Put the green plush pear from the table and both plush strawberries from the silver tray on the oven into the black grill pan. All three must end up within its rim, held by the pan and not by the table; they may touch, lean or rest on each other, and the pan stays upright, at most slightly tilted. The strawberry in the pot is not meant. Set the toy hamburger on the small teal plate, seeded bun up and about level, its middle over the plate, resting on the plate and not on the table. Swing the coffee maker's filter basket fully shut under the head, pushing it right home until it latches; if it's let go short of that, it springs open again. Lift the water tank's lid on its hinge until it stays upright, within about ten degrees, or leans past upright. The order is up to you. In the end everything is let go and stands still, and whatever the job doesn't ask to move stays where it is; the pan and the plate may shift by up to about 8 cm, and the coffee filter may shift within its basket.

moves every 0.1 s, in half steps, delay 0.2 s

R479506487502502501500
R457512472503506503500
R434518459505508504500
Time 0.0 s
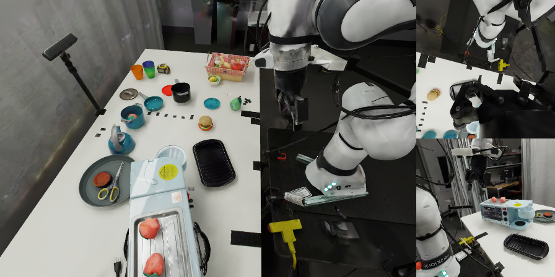C550 R564612358525595481514477404088e664538358

R420522447505512504500
R413522442506512502500
R411520443506514502500
R409518443504514501500
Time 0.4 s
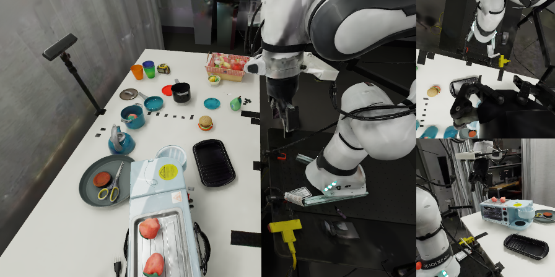C550 R556615354522596483512480403088e660535358

R409518443503514503500
R407516442503514503500
R407516442503514503500
R407516442505514504500
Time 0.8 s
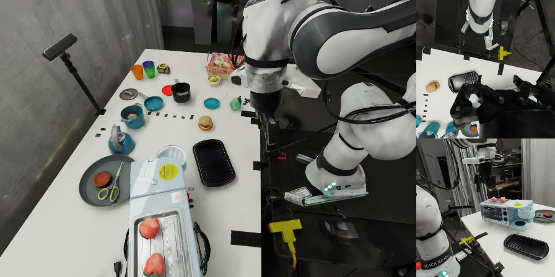C550 R543620345519597485507484402088e648530358

R407518442503514503500
R408518440503514503500
R408520440503514503500
R408520440503514503500
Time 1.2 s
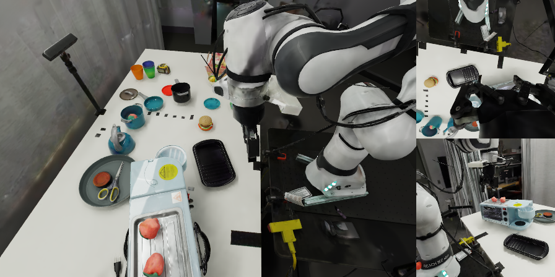C550 R531623338515598487502487401088e637527357

R408520438504514501500
R408520440504514501500
R407520442505514504500
R406520444505514504500
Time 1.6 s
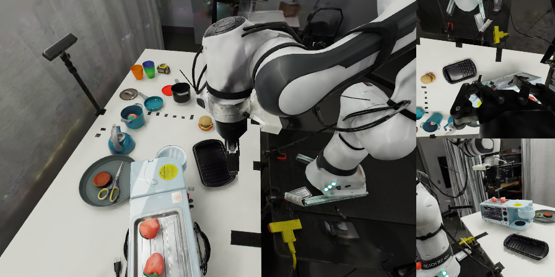C550 R521626331513599489498489401088e626525356

R405520447507514505500
R407522448507514503500
R405522447507514503500
R405522447507512503500
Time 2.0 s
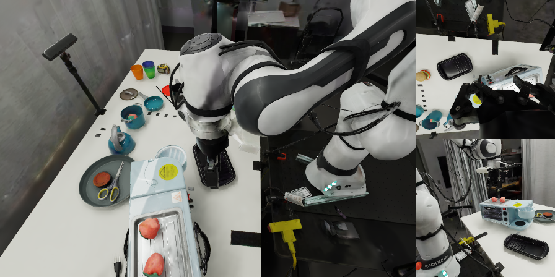C550 R508629322510599490491491401088e612526355

R403522447509512506500
R403524447509512506500
R403524447507514505500
R403524447507514505500
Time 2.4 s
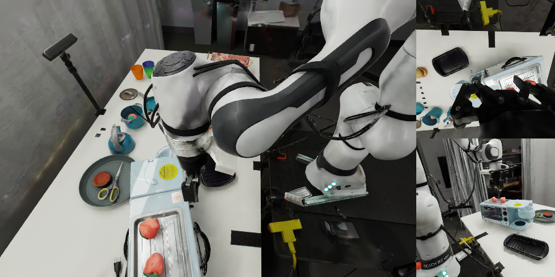C550 R496633315507599493486494401088e600528354

R403522447507514505500
R403522447507512505500
R404522445507512505500
R426516460505510504500
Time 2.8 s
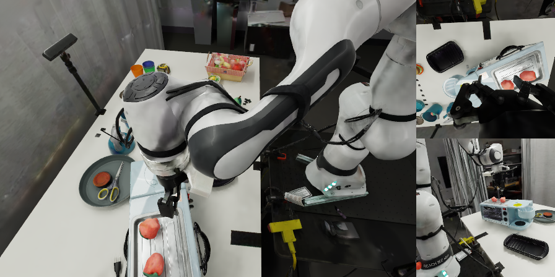C550 R484636308505600495481496402088e588532352

R432516465505510504500
R439512469505510504500
R442510473505510504500
R453506477506508502500
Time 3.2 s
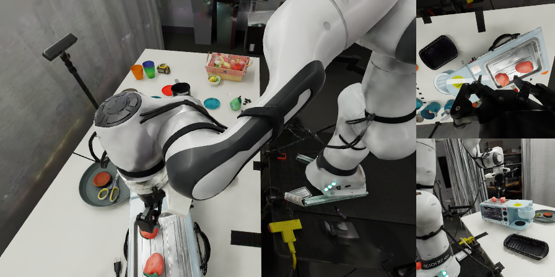C550 R475639302502600497477497403088e579537350

R460506482506506502500
R464506488506506500500
R469504490504506500500
R472502493504506500500
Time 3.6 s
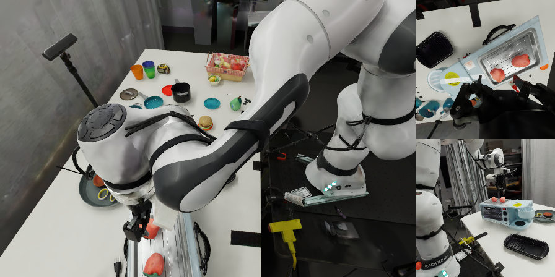C550 R469641298500600497475497403088e574541348

R476502495504506500500
R478502496507504498500
R479502494507504498500
R483500495507504498500
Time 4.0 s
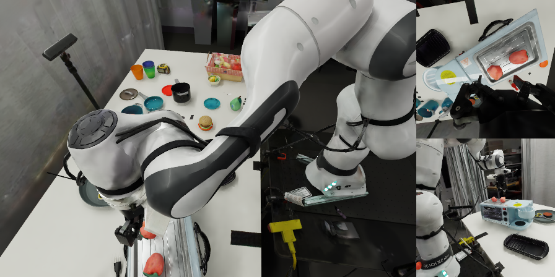C550 R466642296500600497474497404088e571543348

R486500499505504498500
R490498503505504498500
R493496506504504500500
R495496507504504500500
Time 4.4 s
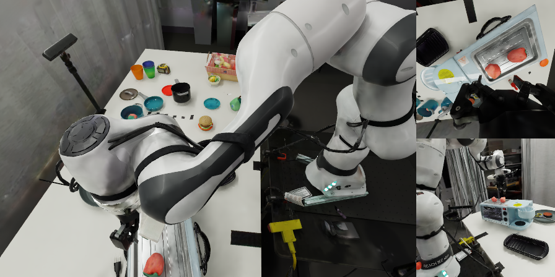C550 R464642295500600498473498404088e569544347

R497496507504504500500
R498496506
hold
hold
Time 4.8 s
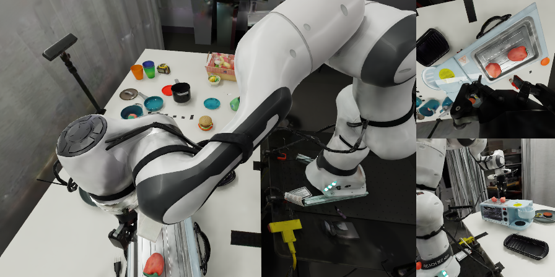C550 R463642295500600499472499404088e569545346

hold
hold
hold
hold
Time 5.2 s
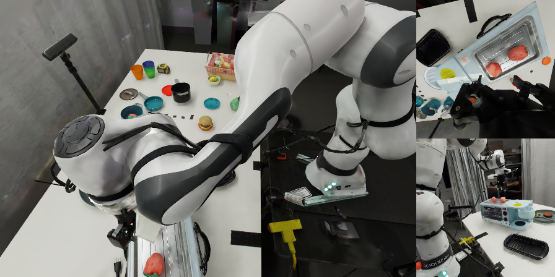C550 R463642295500600500471500404088e568545346

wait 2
R502518501
R504536501
R504554501
R502562501
R501550498
R501544498
R503536499
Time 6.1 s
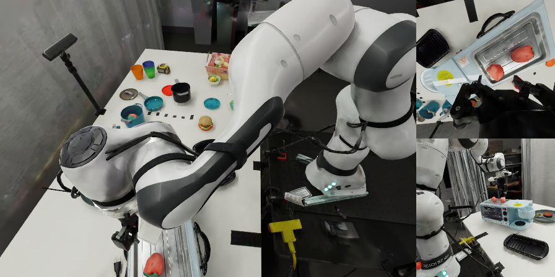C550 R464648296502600500471501404088e567547346

R502532501
R502528501
R502520501
R502520501
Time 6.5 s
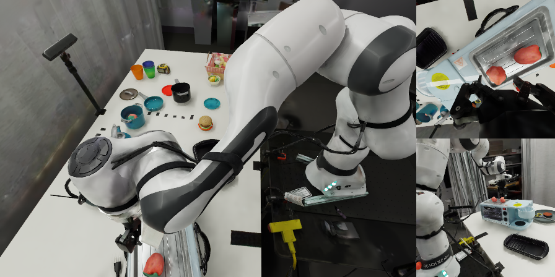C550 R464654296502600500472501404088e565548345

R503520499
R503522499
R501518498
R500516500
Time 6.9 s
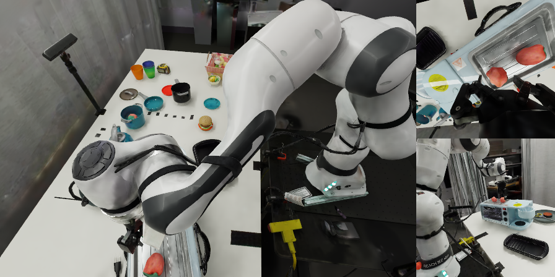C550 R464656296502600500472501404088e564549345

R500514500
R500510500
R502508501
R502506501499500504460
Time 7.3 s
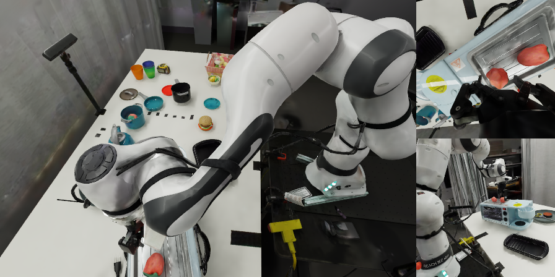C550 R464658296502600500472501404088e564550345

R502506501499500504460
R502504501499500504460
R504502501501500503460
R504500501499500502460
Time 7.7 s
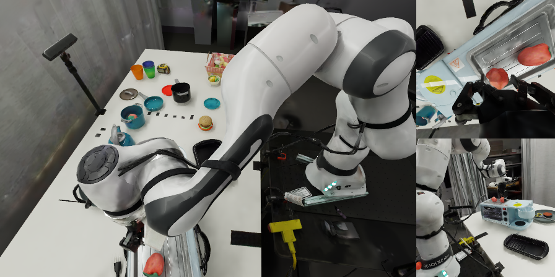C550 R463659296501600500472500404068e564550345

R506504500500500500460
R506504500500500500460
R504498501501500498460
R504500501501500498460
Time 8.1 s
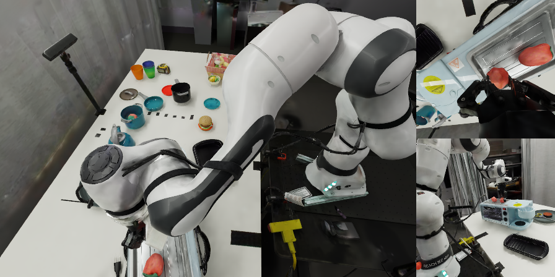C550 R463659296500600500472500404050e564549345

R504500501
R504500501
R504498501
R504498501
R504500501
R504500501
R504498501
R504498501
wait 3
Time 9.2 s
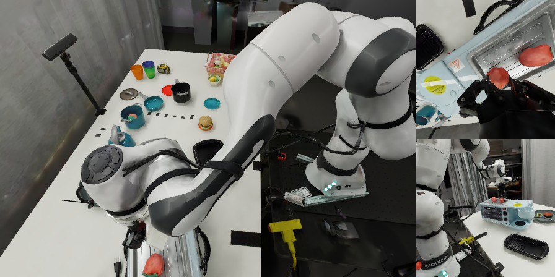C550 R464659296500600500472500404049e564549345

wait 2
R503470503
R506440507
R521428523499504502490
R533426537497508501490
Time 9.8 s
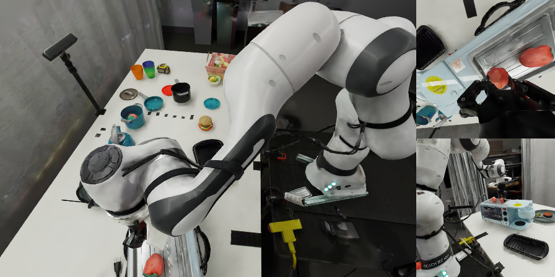C550 R464658296501600501472501404049e565548345

R550446554497510501490
R562466565497512501490
R568480572497512501490
R568488572497512503490
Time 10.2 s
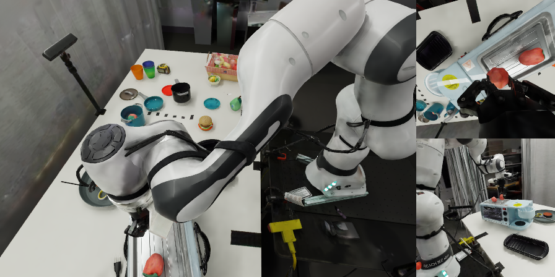C550 R468649302501600502468502405049e571543347

R563490568496512505490
R562490567495512507490
R557490568495512507490
R555490567494512509490
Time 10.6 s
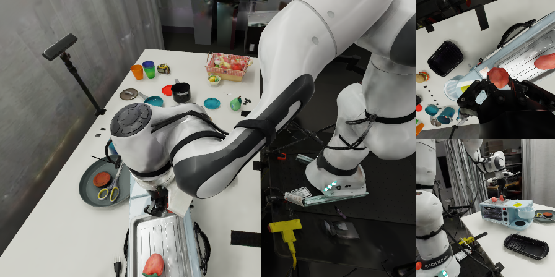C550 R480648314503600503461504408049e582535351

R553490568494512509490
R552490570494510509490
R550490569494508509490
R548490570494508509490
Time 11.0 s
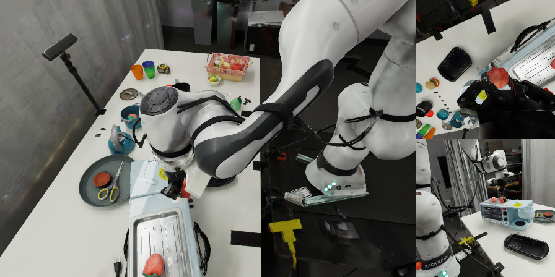C550 R488648324504600502455504411049e590531354

R545492571494508509490
R543494571496506509490
R537506569496506509490
R534518565496506509490
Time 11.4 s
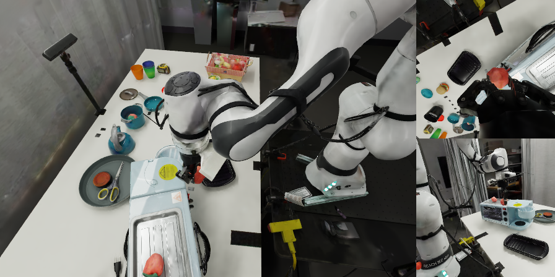C550 R497648336504600502448504415049e599528356

R529536559496506509490
R522550554497506507490
R517558550497506507490
R511562547497506507490
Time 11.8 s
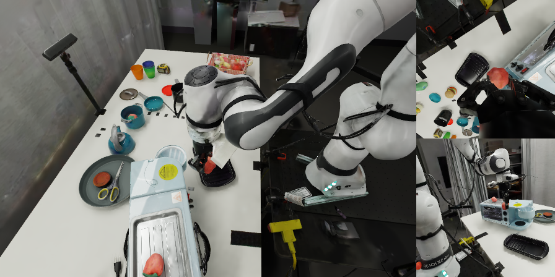C550 R505653348503600502442503419049e605527358

R506568545497506507490
R502572544497506507490
R497578540497506507490
R494582536497506507490
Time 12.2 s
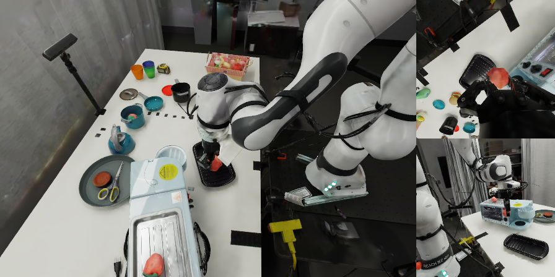C550 R510663355503600501437503422049e603527359

R491586535497508507490
R489588534500508506490
R489588534500508506490
R489588534500510506490
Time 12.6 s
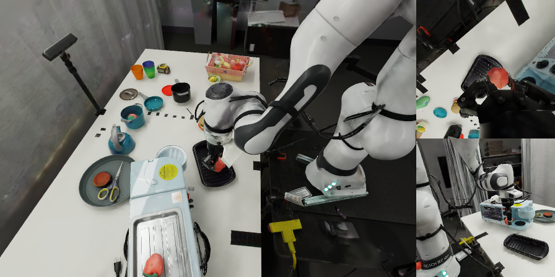C550 R513674360503600500433502426049e597528360

R488588532500510506490
R485588528500510506490
R480564518500506506490
R476558512500504506490
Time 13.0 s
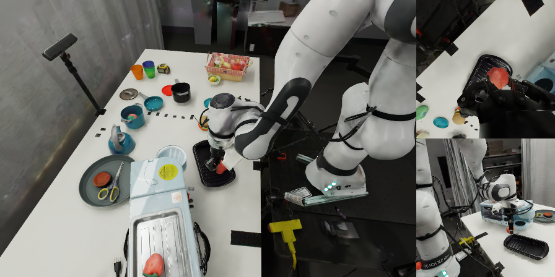C550 R516686365503600500429502429049e588532362

R474552507500502506490
R470540505500500506490
R468538505500498506490
R466536504500498506490
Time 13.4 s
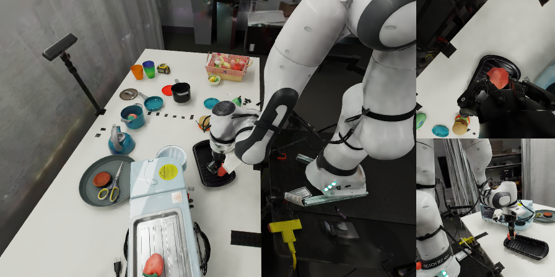C550 R518695367503600500427502431049e580536363

R464536503500498506490
R464534503500498506490
R464526503500498506490
R465524501502498507490
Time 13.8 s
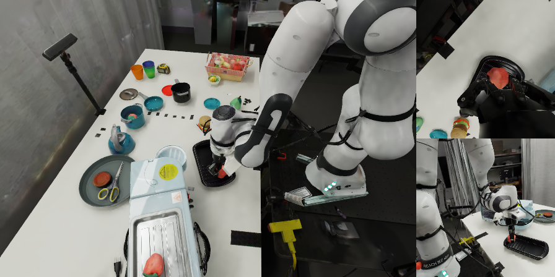C550 R518699367503600500427502432049e576538363

R465524501502498507490
R466524499502498507490
R467524498500498506490
R467522498500498506490
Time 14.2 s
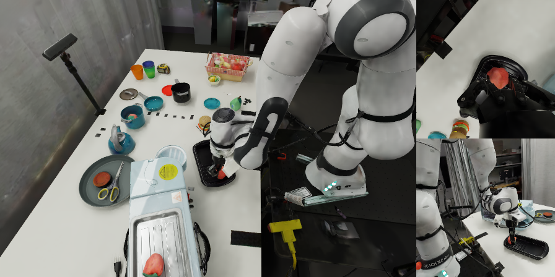C550 R518702368503600500427502432049e573540364

R467516498500498506490
R467512498500498506490
R467508498500498506519
R467506498500498506519
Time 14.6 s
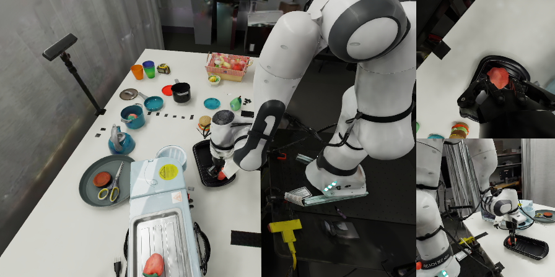C550 R518704368503600500427502432049e572541364

R467506498500498506519
R473506498500498506513
R482506497
R493506497
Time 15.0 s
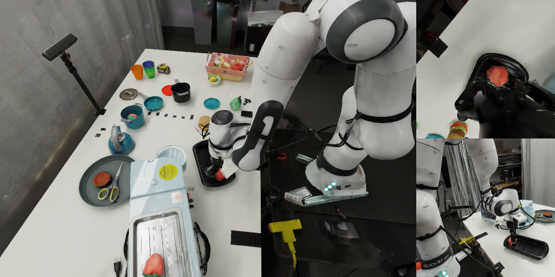C550 R515704368501600500427501432066e571542364

hold
hold
hold
R502496501
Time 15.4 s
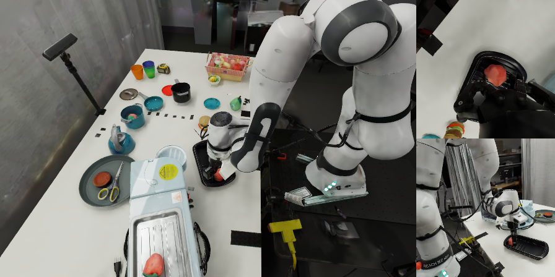C550 R513706367500600500427500431068e569543364

R500496500
R501496498
R501496498
R502496501
R502496501
R502496501
R502496501
R502496501
R502496501
R502496501
hold
R504498500
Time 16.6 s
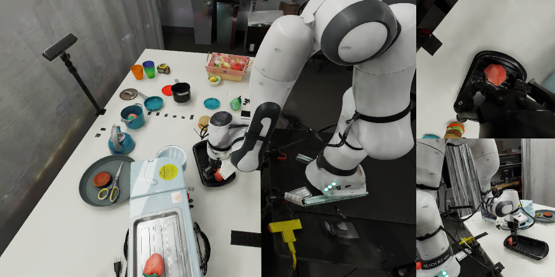C550 R513705367500600500427500431068e569543364

R504500500
R504500500
R504500500
R504500500
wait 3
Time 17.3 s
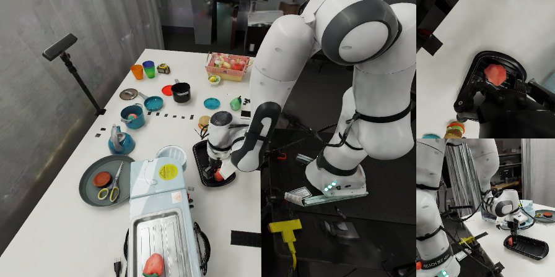C550 R513705367500600500427500431068e570543364

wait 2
R500466500
R500432500
R493402506500496500460
R487382510497494501460
R482396514490482509460
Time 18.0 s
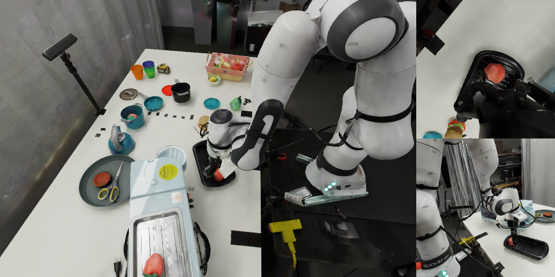C550 R512700368500600500427500431066e574540364

R478420517483468515460
R473446524479460520460
R469464529477456521462
R460472530476454523471
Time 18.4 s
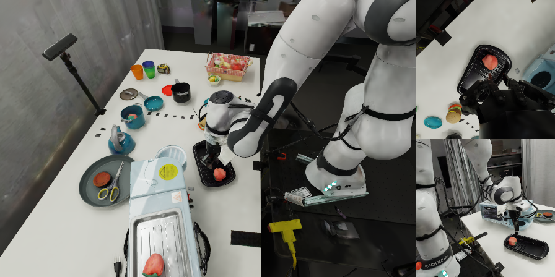C550 R508685370493600494435491424029e585533365

R450474528475452525480
R437472523475452525489
R430472520475452526500
R425474516475452526500
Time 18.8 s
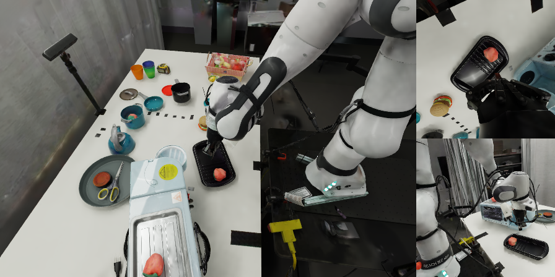C550 R504681375485597481455476414000e588532369

R421478514472452528500
R418484513472452528500
R415486514469454529500
R411488512469454529500
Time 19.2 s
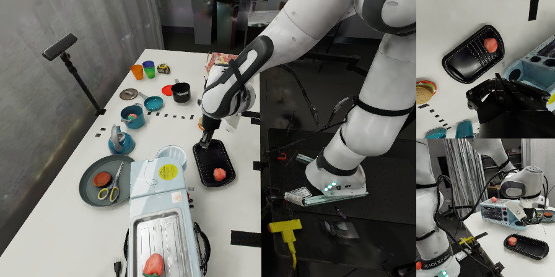C550 R497675378481592467479463409000e588533374

R410488510469456529500
R408488509470456531500
R406488508470456531500
R423496504475468525500
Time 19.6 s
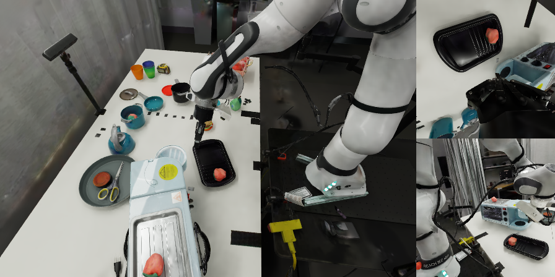C550 R490672380481586453501452412000e584536380

R426498503476472523500
R432502503479472522500
R435500502481472521500
R446504507484478518500
